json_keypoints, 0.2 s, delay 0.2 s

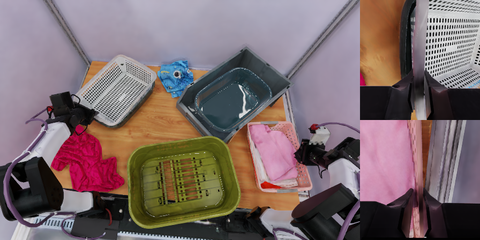R 278 -510 64, 58 6 -81, 8 -100 -1, 14. L 387 402 85, 62 17 -76, 75 -41 52, 13. Camera 39 -11 831, 42 2 -91, 8 -100 1
{"right": {"points": [208.3, -516.5, 161.3, 276.8, -493.0, 64.1, 279.5, -526.5, 63.7]}, "left": {"points": [312.5, 381.3, 176.0, 399.9, 395.4, 93.4, 375.0, 409.1, 76.1]}}

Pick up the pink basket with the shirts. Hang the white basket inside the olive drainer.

{"right": {"points": [196.5, -514.2, 193.1, 267.5, -497.2, 97.4, 269.0, -517.1, 97.0]}, "left": {"points": [305.5, 381.8, 209.6, 390.6, 395.5, 125.6, 376.0, 403.5, 114.5]}}
